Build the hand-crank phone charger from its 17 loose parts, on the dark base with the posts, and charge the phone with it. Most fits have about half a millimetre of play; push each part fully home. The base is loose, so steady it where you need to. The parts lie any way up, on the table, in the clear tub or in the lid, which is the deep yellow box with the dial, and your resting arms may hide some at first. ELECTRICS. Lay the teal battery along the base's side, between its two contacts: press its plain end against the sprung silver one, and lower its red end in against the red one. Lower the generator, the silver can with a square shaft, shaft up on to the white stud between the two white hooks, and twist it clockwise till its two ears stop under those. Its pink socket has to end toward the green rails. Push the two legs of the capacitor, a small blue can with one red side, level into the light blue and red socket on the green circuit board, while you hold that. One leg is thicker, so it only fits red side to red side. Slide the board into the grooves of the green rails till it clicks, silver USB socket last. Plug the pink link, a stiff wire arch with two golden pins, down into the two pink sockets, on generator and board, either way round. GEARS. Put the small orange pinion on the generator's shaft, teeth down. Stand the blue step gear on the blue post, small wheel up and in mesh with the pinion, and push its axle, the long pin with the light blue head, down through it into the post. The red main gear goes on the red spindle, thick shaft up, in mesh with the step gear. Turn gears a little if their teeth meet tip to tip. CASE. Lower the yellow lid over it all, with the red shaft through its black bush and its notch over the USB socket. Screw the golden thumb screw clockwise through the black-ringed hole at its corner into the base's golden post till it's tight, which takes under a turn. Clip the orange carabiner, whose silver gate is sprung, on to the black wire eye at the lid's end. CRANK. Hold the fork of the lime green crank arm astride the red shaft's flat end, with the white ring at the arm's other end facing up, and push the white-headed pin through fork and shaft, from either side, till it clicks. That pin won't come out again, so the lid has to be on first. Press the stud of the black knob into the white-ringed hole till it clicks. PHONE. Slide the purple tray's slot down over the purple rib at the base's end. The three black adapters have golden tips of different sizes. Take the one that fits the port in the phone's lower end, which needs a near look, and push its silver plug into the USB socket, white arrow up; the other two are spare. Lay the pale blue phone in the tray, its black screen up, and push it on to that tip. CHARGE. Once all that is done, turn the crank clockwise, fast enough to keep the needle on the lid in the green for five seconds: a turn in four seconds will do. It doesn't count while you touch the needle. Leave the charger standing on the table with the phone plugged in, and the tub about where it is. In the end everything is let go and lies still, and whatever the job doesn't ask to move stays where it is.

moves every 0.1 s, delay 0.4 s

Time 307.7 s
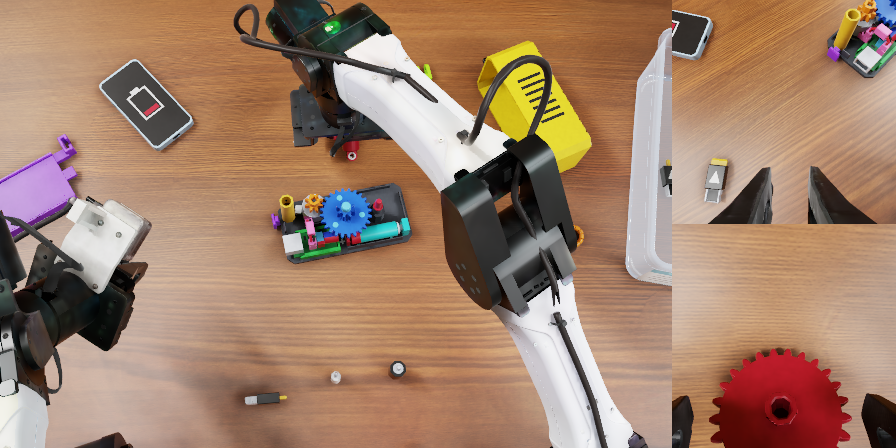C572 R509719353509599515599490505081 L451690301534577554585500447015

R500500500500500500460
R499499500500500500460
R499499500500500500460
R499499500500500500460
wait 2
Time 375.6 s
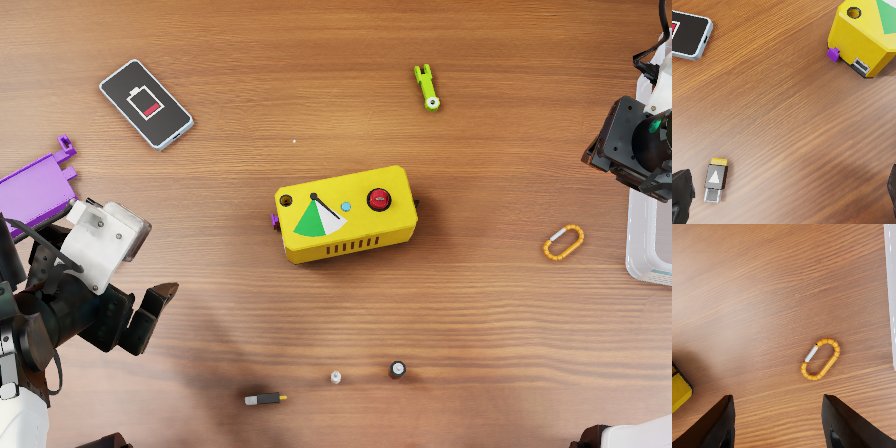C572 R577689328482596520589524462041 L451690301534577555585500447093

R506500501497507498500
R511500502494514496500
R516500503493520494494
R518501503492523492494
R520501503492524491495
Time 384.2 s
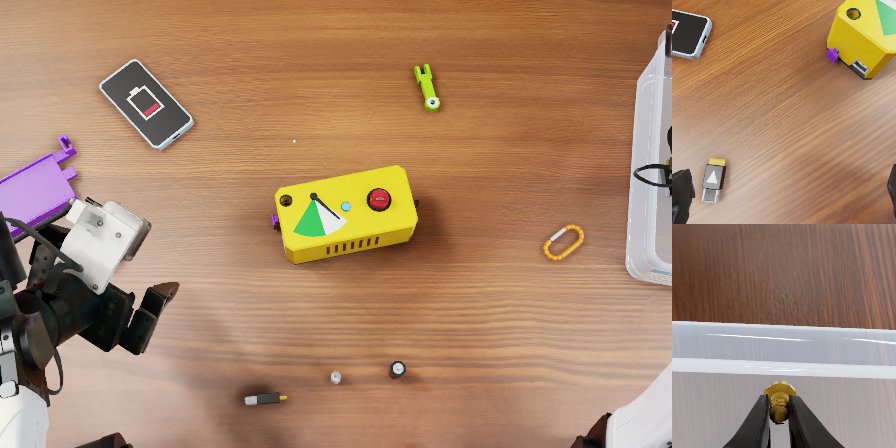C572 R621719326549587492486498401009 L452690301535576554585498448093

R504447512508500497492 L516491510496493483495
R503446508506500498492 L517491511495492481495
R503450509507500498492 L514492509496494484500
R490455511509499503492 L515492508494494482495
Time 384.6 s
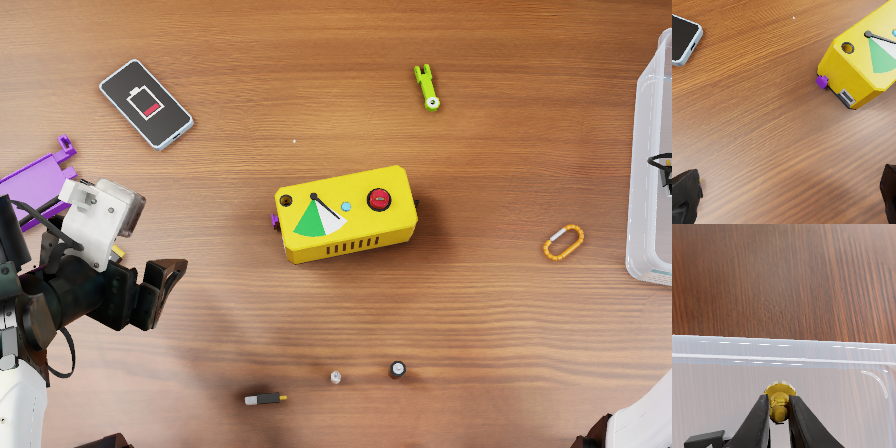C572 R621708326549587490486497401009 L455690306543572554587482455085

R475461507507498509492 L517491509494494481495
R475468508508498509492 L515492508495495484500
R466473511510497513492 L516492506494495484500
R459476508509498516492 L516493507493495483500
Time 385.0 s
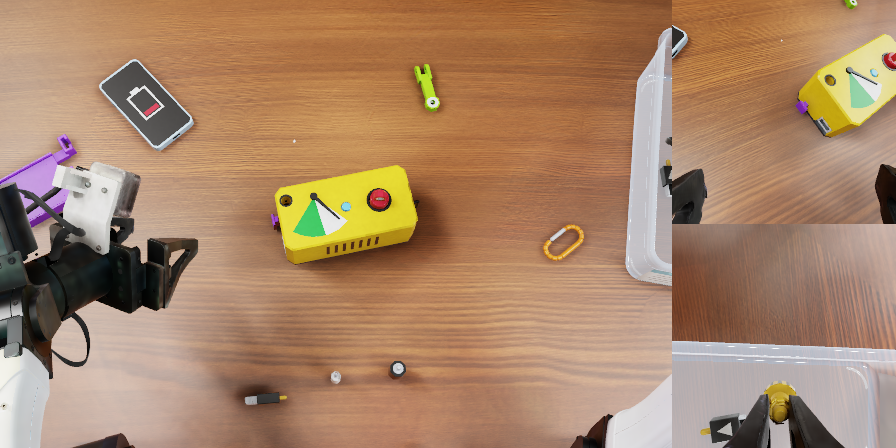C572 R621698326549587490486496401009 L459688309550567555586466463080

R460478508508498516492 L515494506493496484500
R457478509509498518492 L516494505491496483492
R454478507508498520492 L517493505490497482492
R458479507508499519492 L516494504491497484500
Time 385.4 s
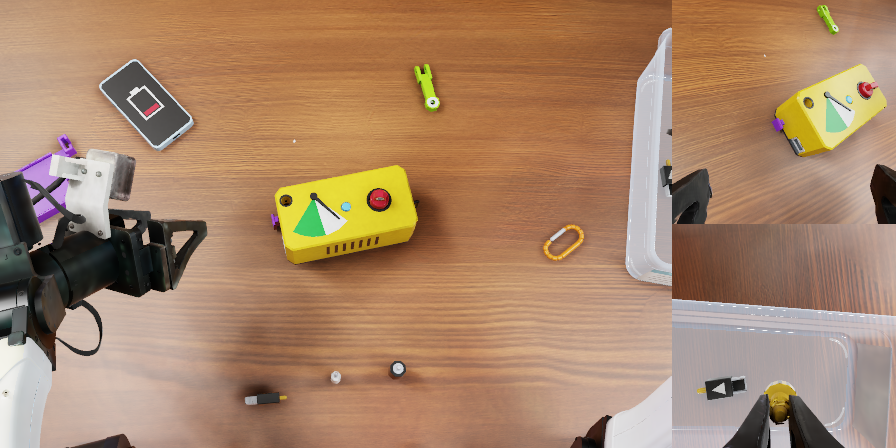C572 R614693325540591489489493401009 L463686312557561555582451470076

R455478508509499520492 L516492504491497483495
R452478506508499521492 L517491504491498483495
R455478506508498519492 L516494503490498484500
R453477507508498520492 L516493502489499484500
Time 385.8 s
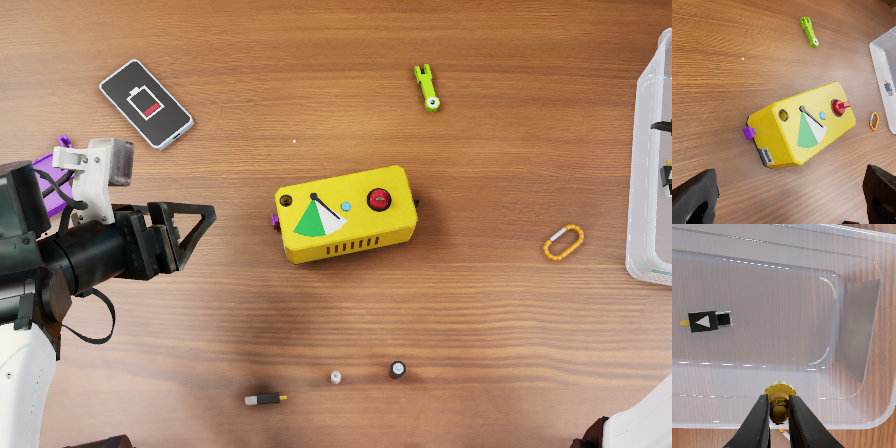C572 R602691324524596489493491401009 L467685313564556553573435479069

R450476505508498522492 L517492502489499483500
R455476505508499520492 L516492503490499485500
R453478502506499521492 L516492501489500485492
R450480499504499522492 L516493500487500484492
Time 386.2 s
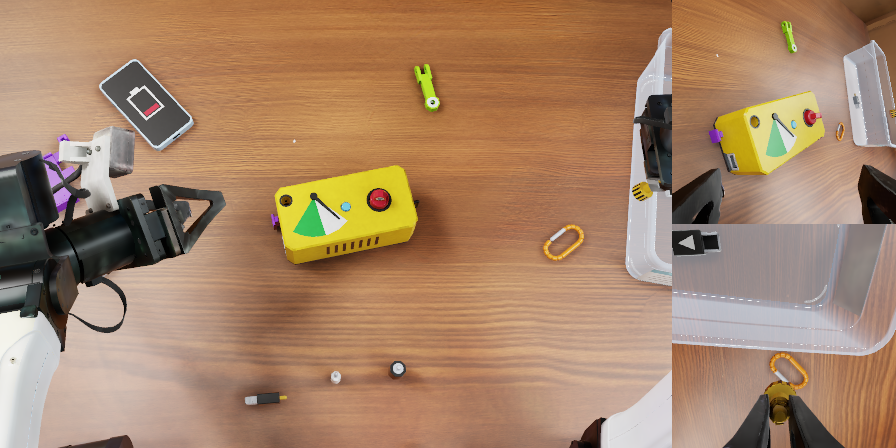C572 R590690323507599489496489401009 L470683315571550550563423488064

R453481498504499521492 L515493501489500486500
R450481498504499522492 L516492501488501485495
R448480496503499524492 L517492500486501485495
R452481495502499522492 L515494499487501486500
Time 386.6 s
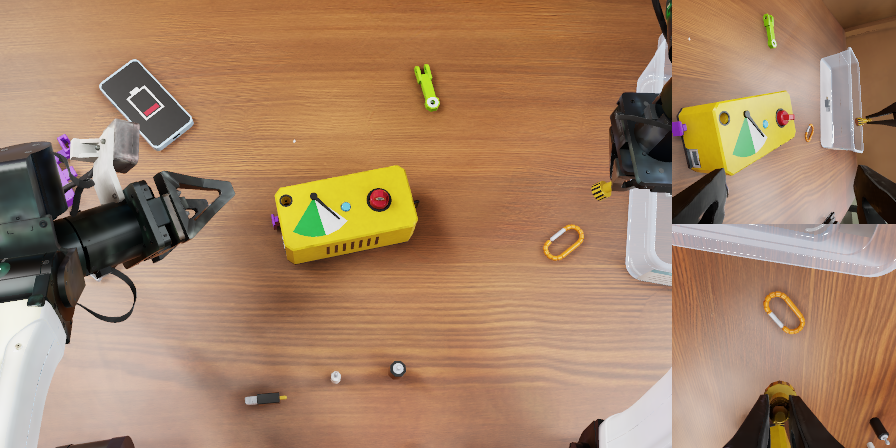C572 R578689323490599489500489401009 L474681316577543547550414497058

R451481495502499523492 L515492498487502486495
R448480495502499524492 L516493498486502486495
R453480496503499522492 L514494498487502487500
R451478496503499523492 L514494497486503487500
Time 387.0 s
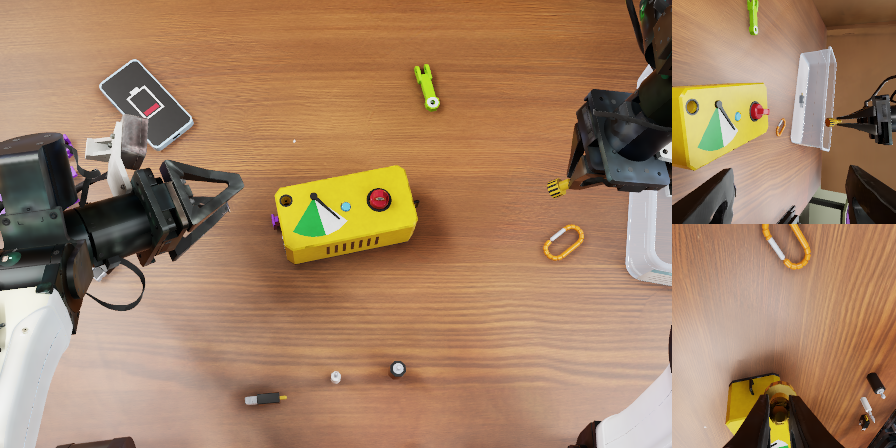C572 R566687323473596490504490401009 L478679317583537542537408508052

R449477497503499524492 L515494496484504487500
R453478496502499523492 L514495496485504488500
R452477495502499524492 L514493496486504488492
R450477495501499525492 L515492495485504488492
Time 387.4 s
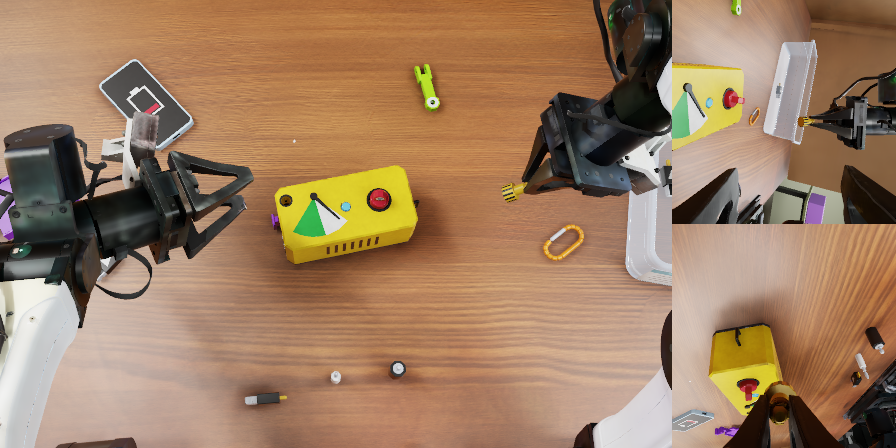C572 R553686321457589487509490401009 L482677317587531538525405519047

R454476495501499523492 L514494494485504490500
R453476495500499524492 L514496494483505489495
R451477495499499526492 L514496495483506489500
R456478494498499524492 L512497495485505490500
